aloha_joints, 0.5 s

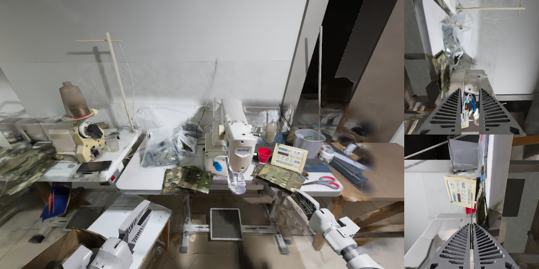R joints -59 -8 40 -71 76 -51 33, 550 -399 43, 98 20 -1, -1 1 -100, 3. L joints 116 34 -5 -130 -111 -2 -28, 373 210 174, 95 -30 0, 0 0 100, 38. Base. Camera 42 23 646, 86 1 -50, 1 -100 -1
[2.025, 0.594, -0.089, -2.270, -1.946, -0.044, -0.486, 0.32, -1.027, -0.132, 0.703, -1.236, 1.323, -0.884, 0.569, 0.02, 0.000, 0.000, 0.000]

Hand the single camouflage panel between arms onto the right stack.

[2.026, 0.594, -0.090, -2.272, -1.946, -0.044, -0.485, 0.33, -1.007, -0.143, 0.687, -1.192, 1.301, -0.865, 0.598, 0.00, 0.000, 0.000, 0.000]
